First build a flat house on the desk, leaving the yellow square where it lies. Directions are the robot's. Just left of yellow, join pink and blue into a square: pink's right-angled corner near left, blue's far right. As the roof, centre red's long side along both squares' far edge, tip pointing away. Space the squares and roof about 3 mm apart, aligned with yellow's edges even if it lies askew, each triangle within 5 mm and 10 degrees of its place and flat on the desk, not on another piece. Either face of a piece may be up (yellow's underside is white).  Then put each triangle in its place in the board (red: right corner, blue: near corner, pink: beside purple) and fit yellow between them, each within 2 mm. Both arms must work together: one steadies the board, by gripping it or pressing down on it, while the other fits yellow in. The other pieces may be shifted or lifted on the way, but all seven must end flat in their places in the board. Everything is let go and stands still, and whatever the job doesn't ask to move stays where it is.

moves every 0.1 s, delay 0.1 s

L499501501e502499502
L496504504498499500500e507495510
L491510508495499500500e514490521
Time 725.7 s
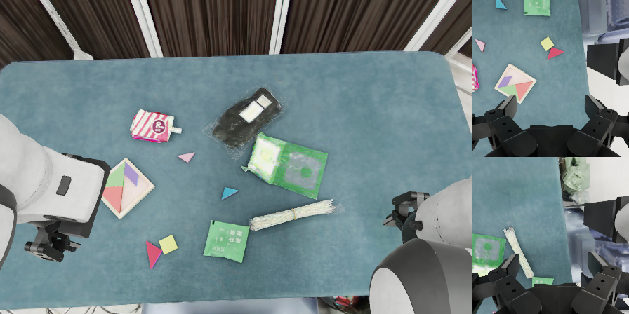C568 R561634266499600495489495401085e548546151 L438633282497600498483498401085e424546167

L485517513491498500500e522485538
L480526519488499498500e527480556
L477535524484499496500e527478575
L474544527482499492500e521479591
L473553530480498488500e509483605
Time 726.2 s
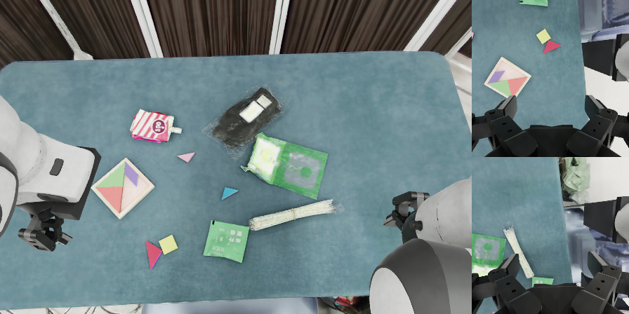C568 R561634266499600495489495401085e548546151 L431640286498599488487488402085e429542179

L474561531480498482500e493491615
L475567532482497477500e473500618
L478571532484497471500e453511616
L480572532488495466500e435523608
L482571533493494463500e421534595
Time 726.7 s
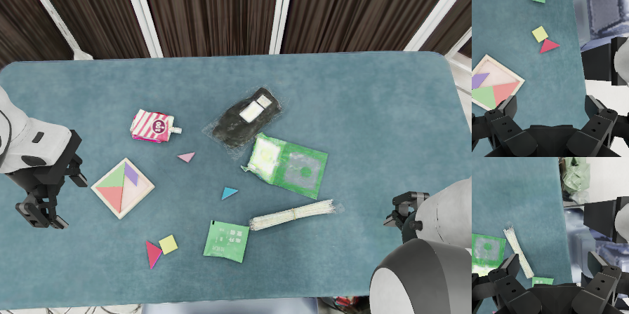C568 R561634266499600495489495401085e548546151 L421661294519593467486470406085e426540213

L484566534498491459500e406544578
L487559538504489455500e393553560
L487550542510487454500e387561541
L487538545514485457500e391564523
L489526546516485462500e403564507
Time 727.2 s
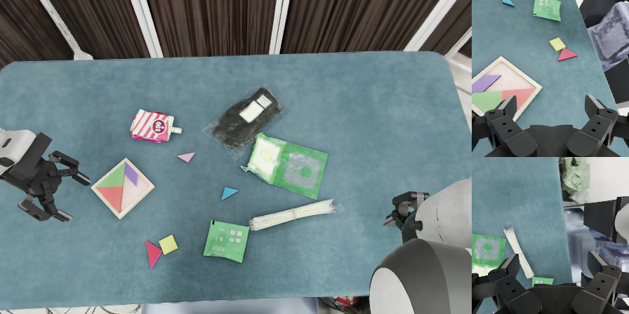C568 R561634266499600495489495401085e548546151 L413682302561574471485475404085e399552236

L489514545517485467500e418559496
L489506541517487472500e434552490
L491500534515489478500e450543488
L494496526511492484500e465532490
L500494517507496489500e479520494
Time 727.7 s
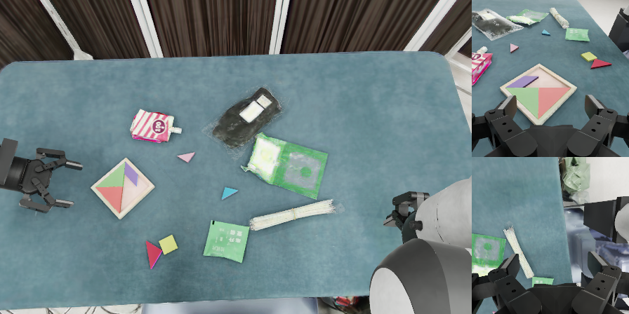C568 R561634266499600495489495401085e548546151 L406689314585552495497495400085e374569236

L503493512505499493500
L506493508503500495500
L506493506503500496500
L505494504502500497500
L504495503502500497500
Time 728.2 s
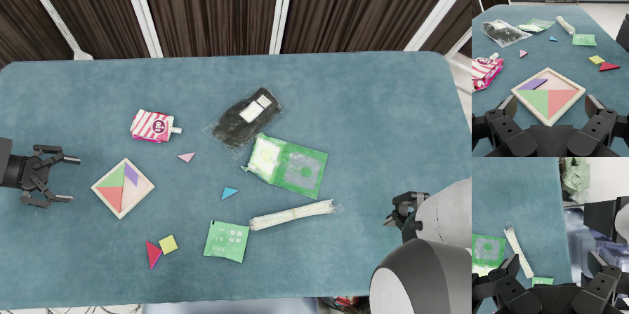C568 R561634266499600495489495401085e548546151 L406689317588548498499498400085e369573235

L503497502501500497500
L502498501
hold
hold
hold
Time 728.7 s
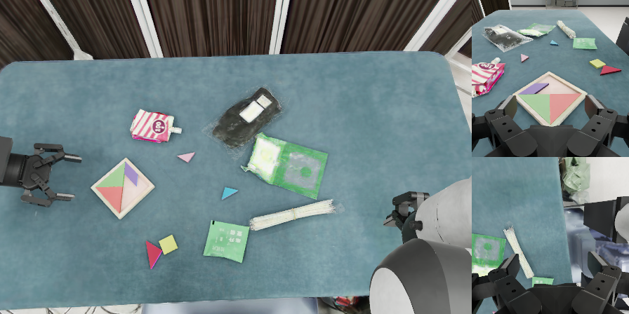C568 R561634266499600495489495401085e548546151 L407688317589545499499500400085e369574235

hold
hold
R487503503500495500460
R475507506500490500460
R461511509500485500460
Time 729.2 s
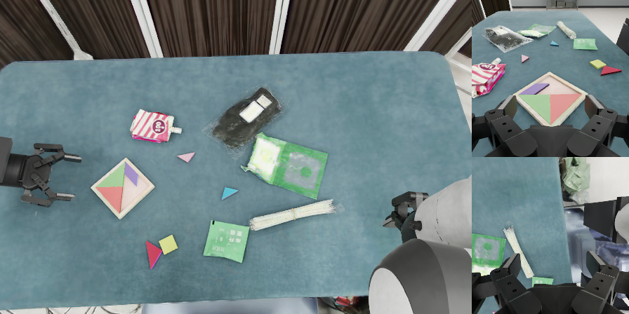C568 R560634266500600495490495401077e548546152 L407687317589545499499500400085e369574235

R452515511501482501462
R450518512500482502471
R450521512500481502481
R451522512500481502490
R453522512500482502500
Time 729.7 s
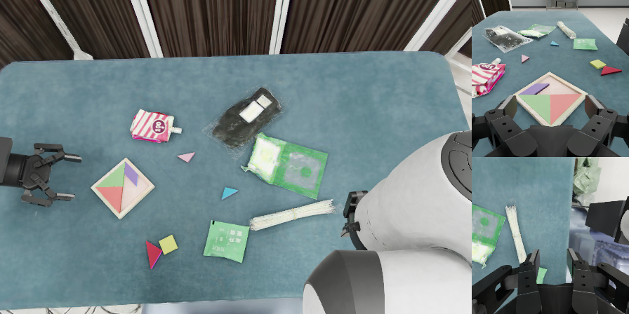C568 R544637269502600496510496401035e550545155 L407687317589545499499500400085e369574235

R452522512500482502500
R451522512499481502500
R452522512499482503500
R451522513499481503500
R450522514499481503500
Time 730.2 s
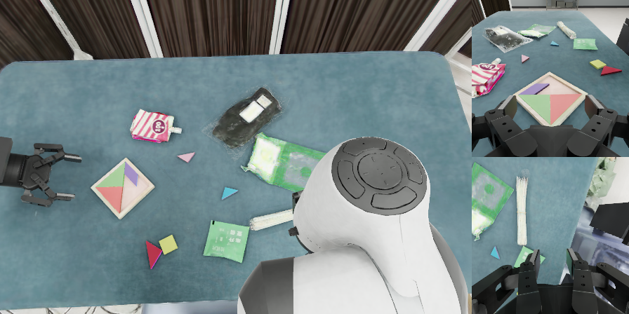C568 R529644272503600498531497405034e551542163 L407687317589545499499500400085e369574235

R451522514499482502500
R450522514498482502500
R449523514498482503500
R451524515498482503500
R450525515498482503500
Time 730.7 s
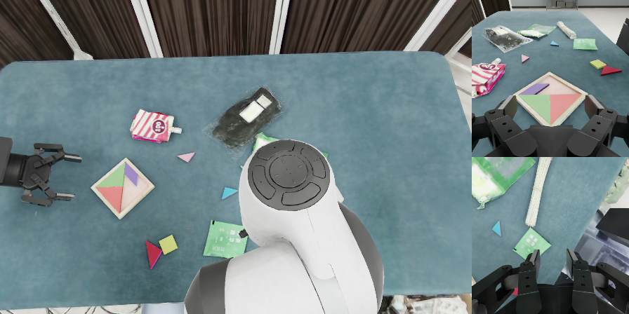C568 R513651276504600499551497414034e550539175 L407687317589545499499500400085e369574235

R450526515498482502500
R451526514499483502500
R451527514499482502500
R452528515499482501500
R455527515499482501500
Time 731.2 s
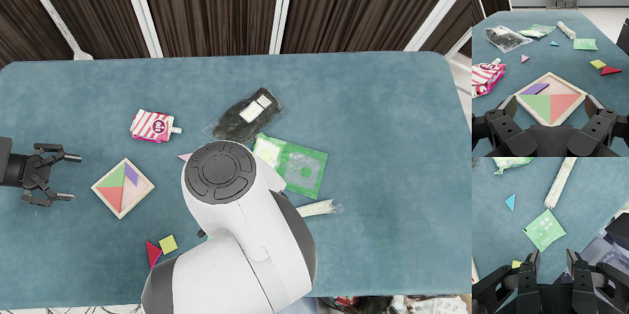C568 R496658280502600499568498426034e545538188 L407687317589545499499500400085e369574235

R454528516499482500500
R454529516500482501500
R454529516500482501500
R454531516500482501500
R454531516500482500500
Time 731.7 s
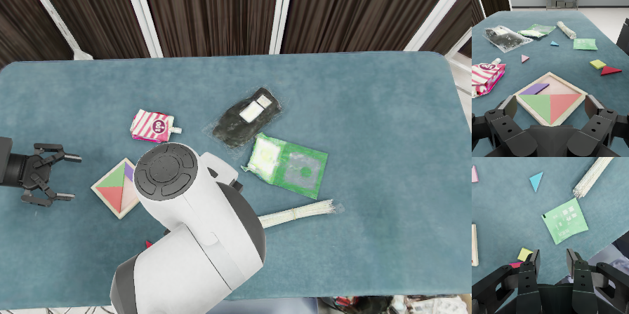C568 R481666283501600500581499441034e540541202 L407687317589545499499500400085e369574235

R454531516500482500500
R453532516499482501500
R452533516499482501500
R454533516500482501500
R457531515500484501500
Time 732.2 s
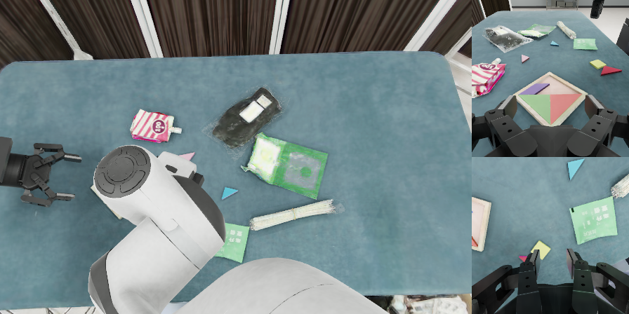C568 R467675287501600500591499459034e534546216 L407687317589545499499500400085e369574235

R461528513500486501500
R466524512500488501500
R472520512500489501500
R476516511500491501500
R480514510500492501500
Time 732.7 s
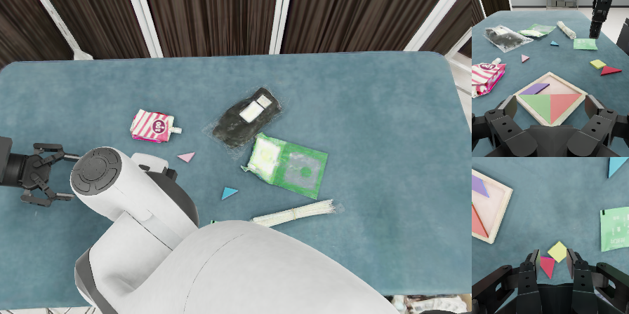C568 R456683289501600499596499472034e528552226 L407687317589545499499500400085e369574235

R483512508501493501500
R485511507501493501500
R485511506501494501500
R485510506501494501500
R486510506501494501500
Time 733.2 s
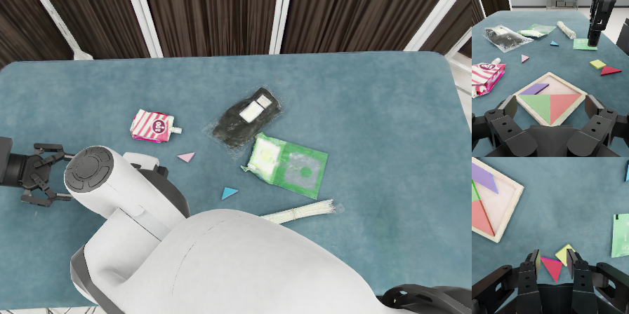C568 R452686291501600499597499477034e526555229 L407687317589545499499500400085e369574235

R488509505501495501500
R491507505501496501500
R492506505501497500500
R493505505
R494504504
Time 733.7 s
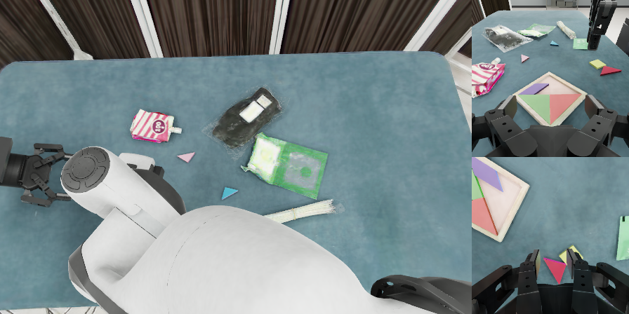C568 R450687291500600499598499480034e525556231 L407687317589545499499499400085e369574235

R495504504
R496504503
R497504503
R499502502
R500501502
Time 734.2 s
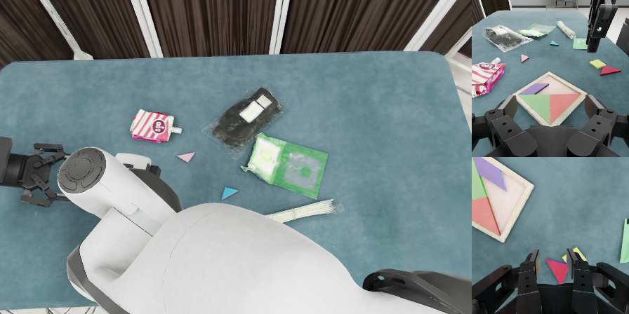C568 R449688292501600500598499481034e524557232 L407687317589545499499499400085e369574235

hold
hold
hold
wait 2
R501500487500499501500
R502502475500498501500
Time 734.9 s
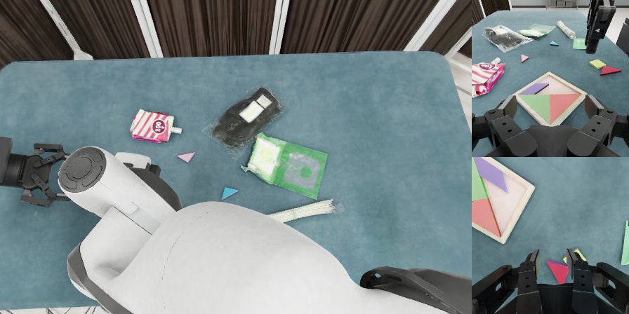C568 R448688292500600500598500482034e523558232 L407687317589545499499499400085e369574235

R504508462500497500500
R506512452499496500500
R508511452500497500500
R509512458500498500500
R510511465
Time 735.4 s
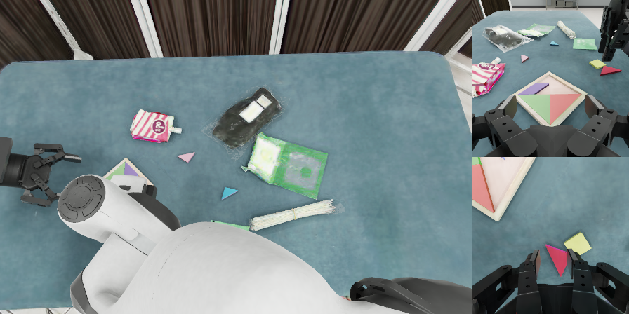C568 R447693281499600499599500488034e522557230 L407687317589545499499499400085e369574235

R510510472501500499500
R509508477
R508506481
R507506486
R507506490
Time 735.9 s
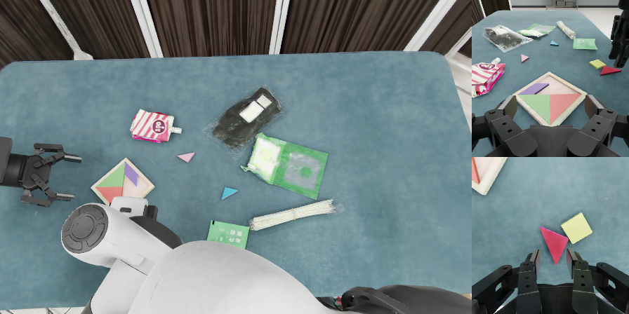C568 R448698273500600499600500491034e521557229 L407687317589545499499499400085e369574235

R507507492
R506509493
R505511493
R504510494
R504508494
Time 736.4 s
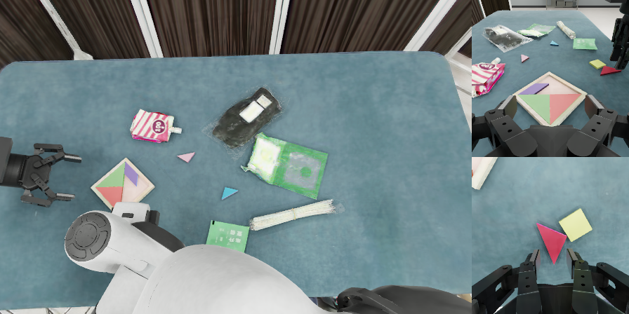C568 R448700272500600500600500491034e520557229 L407687317589545499499499400085e369574235

R504505495
R504503496
R504502496
R504502496
R503501496
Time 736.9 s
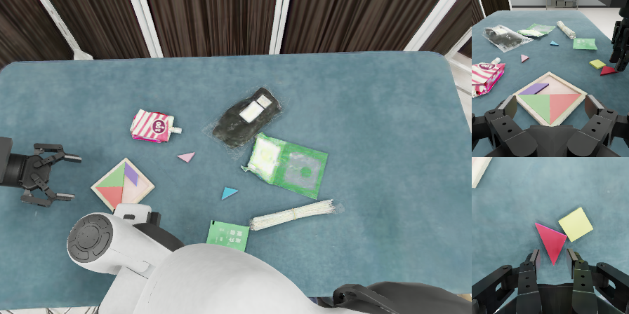C568 R449702271500600500600500490034e520558230 L407687317589545499499499400085e369574235

R503500497
R502499498
hold
R501498500
R500498501
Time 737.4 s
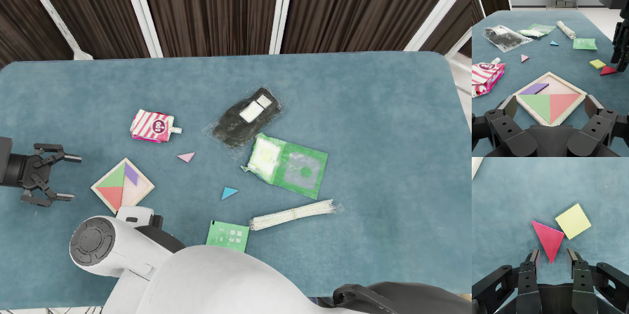C568 R449702270500600500599500488034e520558230 L407687317589545499499499400085e369574235

R500498501
R500498501
R500498500
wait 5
R500501500
R499503500500499500500
R499505500
R498508500
R498508500
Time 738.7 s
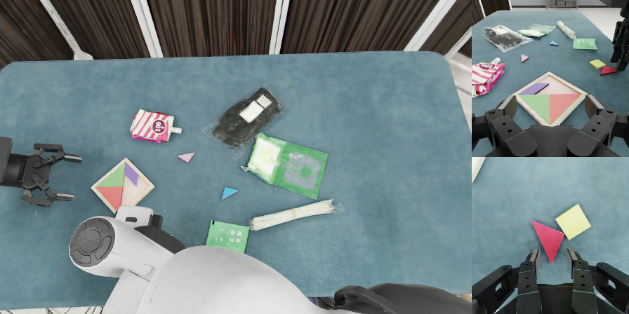C568 R449702270500600500599500489034e520558229 L407687317589545499499499400085e369574235

R498510501
R497512501
R497512501
R496511501
R496509502
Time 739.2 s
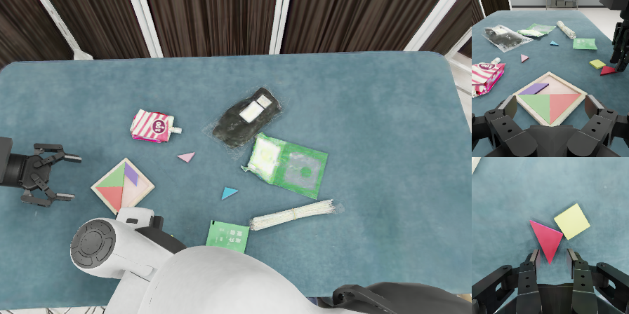C568 R450703270501600500599499490034e520558230 L407687317589545499499499400085e369574235

R496508502
R496507502
R496507502
R496507502
R496505502
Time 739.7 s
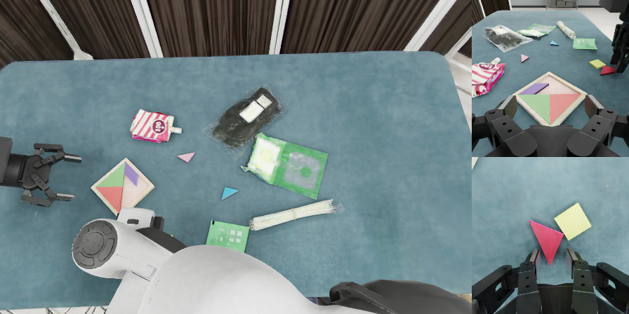C568 R450704270500600500599500489034e519559230 L407687317589545499499499400085e369574235

R496503503
R496501503
R497499503
R499499501
hold
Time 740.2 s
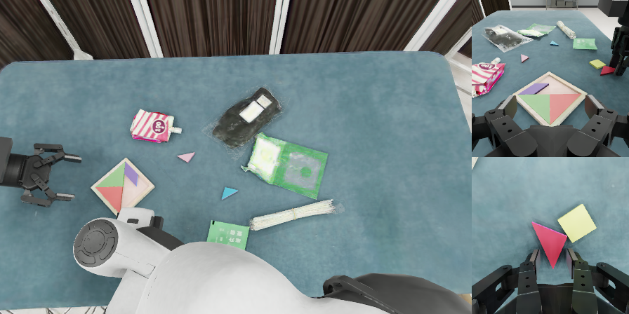C568 R449705270500600500599500489034e518560231 L407687317589545499499499400085e369574235

hold
hold
R501499499500499500466
R501499499500499499466
R501499499500500499469
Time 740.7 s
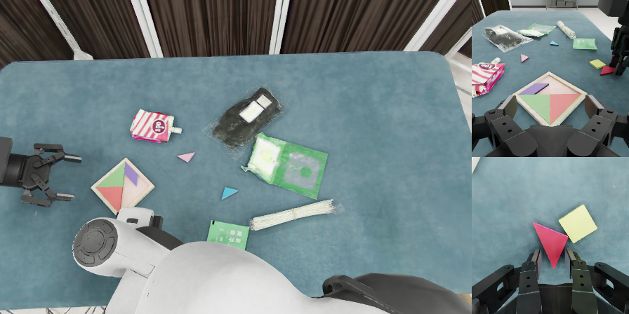C568 R449705271500600500599500489027e518560231 L407687317589545499499499400085e369574235

R501500499499500499477
R502500499499500499478
R502500499499500499478
hold
hold
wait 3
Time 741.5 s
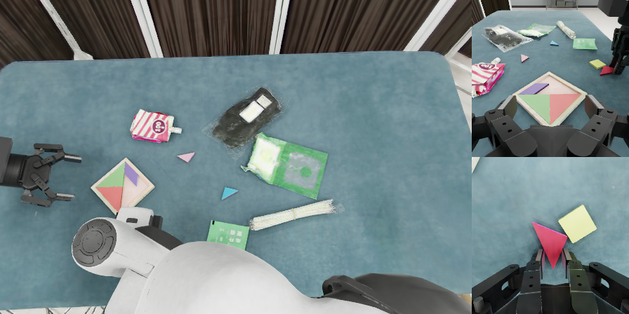C568 R449705271500600500599500489022e518560231 L407687317589545499499499400085e369574235

hold
hold
R500492499
R500485499
R500481500500497501490
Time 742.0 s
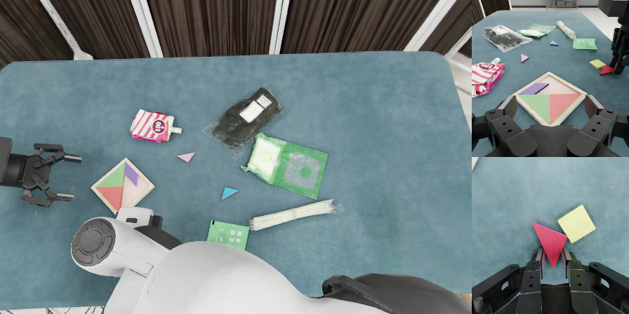C568 R449705270501600500599499489022e519560231 L407687317589545499499499400085e369574235

R500478503500494501490
R502477506500487502490
R503478507500483502490
R504480509500478502490
R505482509500475501490
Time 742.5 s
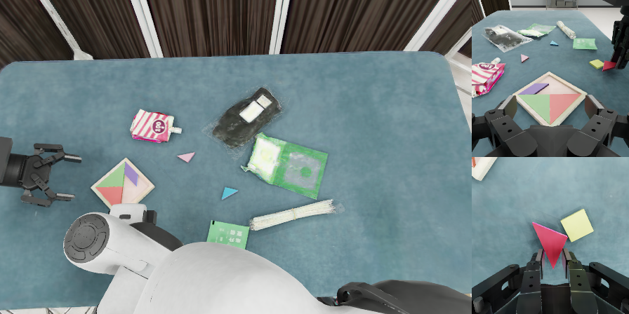C568 R449700271501600500600499502022e521557230 L407687317589545499499499400085e369574235

R504484509500473501490
R504485509500472501490
R503486510500471501490
R503486511501471501490
R503487512501471501490
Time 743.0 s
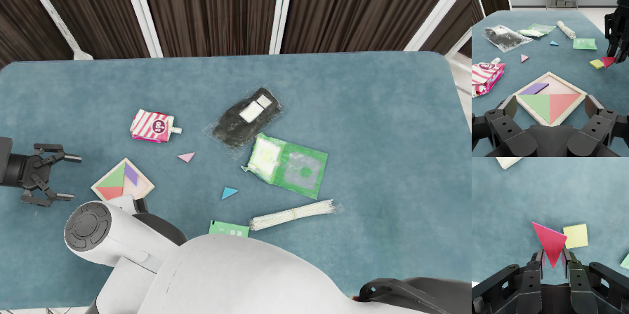C568 R450696274501600498594500534022e525556231 L407687317589545499499499400085e369574235

R504487513502470501490
R504488513502470501490
R504488513502470501490
R504489513502470500490
R504489513502470500490
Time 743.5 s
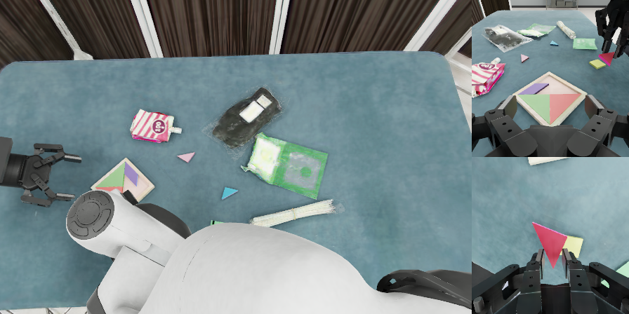C568 R451694277500600498577501564022e528556232 L407687317589545499499499400085e369574235

R504490513502470500490
R503491513502470501490
R503492513502470501490
R503493513501470501490
R503494513501470501490
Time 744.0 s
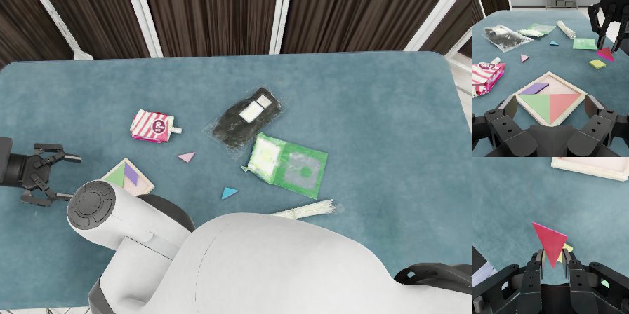C568 R452691280500600499550501587022e531556233 L407687317589545499499499400085e369574235

R502495513501470501490
R501496513501470501490
R500498513501470501490
R500500512501471501490
R500502512500473501490
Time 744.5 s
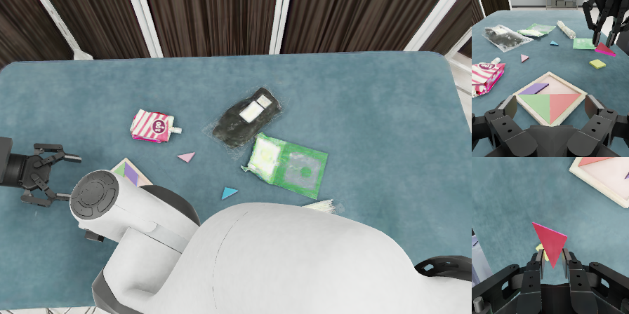C568 R454689283501600499516501599022e533556234 L407687317589545499499499400085e369574235

R499505510500479501490
R498508509500484501490
R497509507501488501490
R497507505501492501490
R497504505501495501490
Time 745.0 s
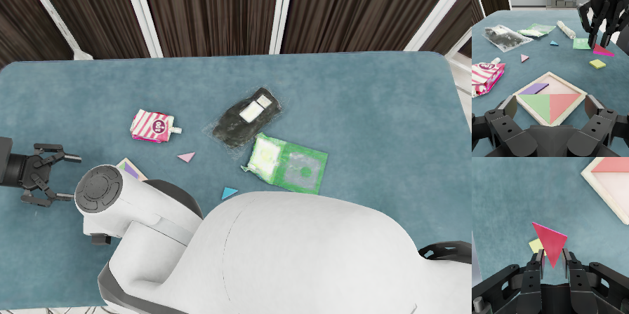C568 R455690285501600499496501600022e535557237 L407687317589545499499499400085e369574235

R497502505501496501490
R497501505501497501490
R497500505501497501490
R497501504
R498501502
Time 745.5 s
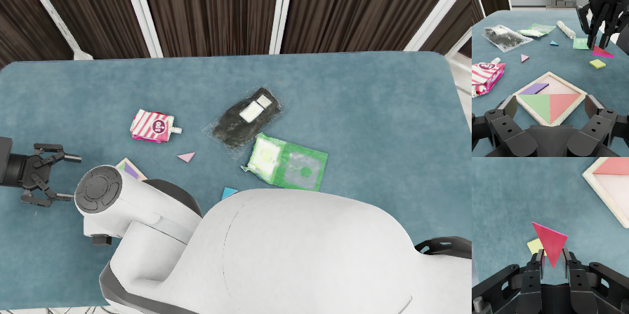C568 R454691286501600500492500600022e535558238 L407687317589545499499499400085e369574235

R499501501
hold
hold
hold
hold
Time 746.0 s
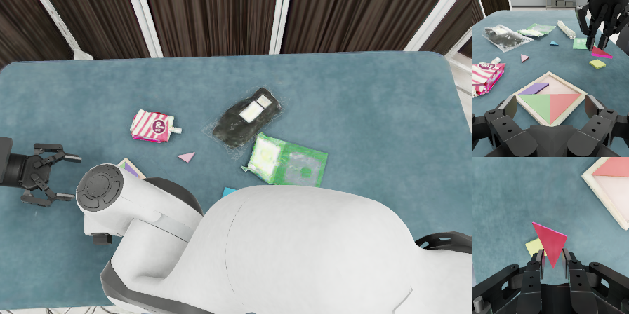C568 R454691286501600500491501600022e535559239 L407687317589545499499499400085e369574235

R499510500
R500518500
R500524499
R499524500
R498522500
R497518501501503501490
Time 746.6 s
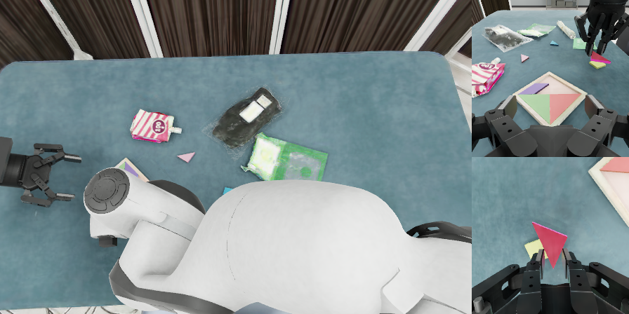C568 R455696286501600499489501599022e535561241 L407687317589545499499499400085e369574235

R496514501502503501490
R496512502502503500490
R496512502502503500490
R496510502502503500490
R496508501502503500490
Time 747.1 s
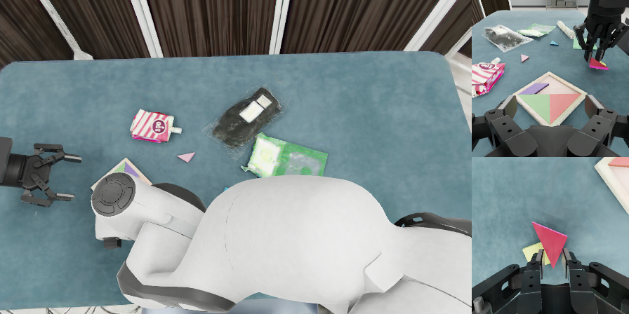C568 R455701286500600498489502599022e534564244 L407687317589545499499499400085e369574235

R497506501502503500490
R497504501502503500490
R498504502502503500490
R498504502502502500490
R498504502502502500490
R497504502502503501490
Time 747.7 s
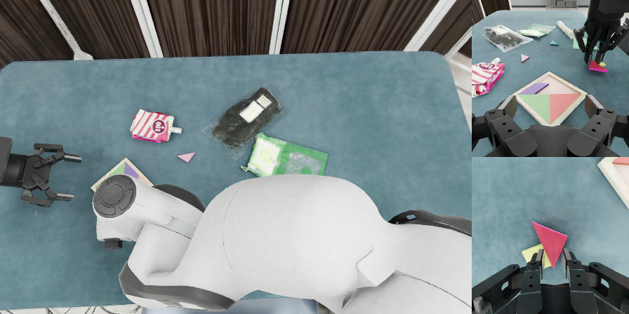C568 R455703285500600498489502599022e533565244 L407687317589545499499499400085e369574235

R497503502502503501490
R497503502502503500490
R498502501
hold
hold
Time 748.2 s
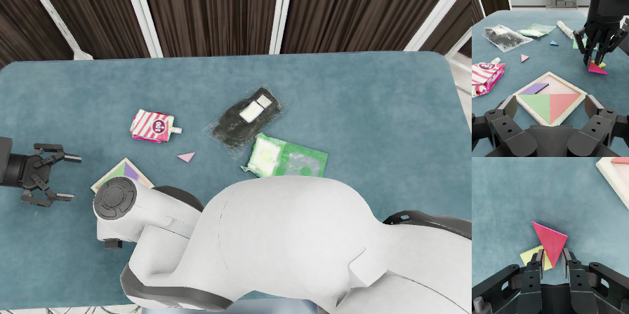C568 R454704285500600499491501600022e532565244 L407687317589545499499499400085e369574235

hold
R501499502
R502499501
hold
hold
